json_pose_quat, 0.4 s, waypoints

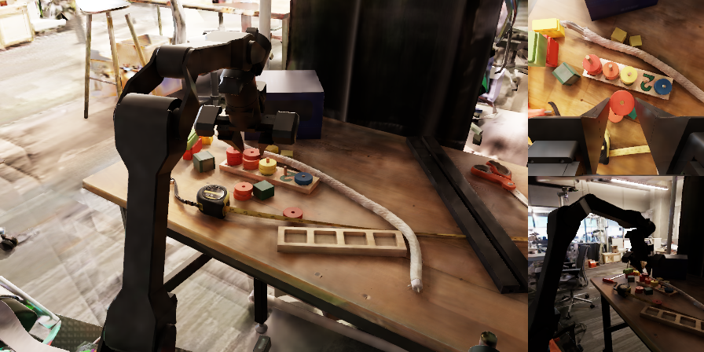R 453 80 89, 40 10 -91, 24 -97 0, 33. Camera -299 -334 519, 77 40 -50, 46 -89 0
{"arm": {"position": [0.453, 0.080, 0.089], "rotation": [0.023, -0.970, -0.120, -0.210], "gripper": 0.033}}

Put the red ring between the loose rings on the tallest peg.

{"arm": {"position": [0.500, 0.131, 0.095], "rotation": [0.025, -0.969, -0.123, -0.211], "gripper": 0.026}}
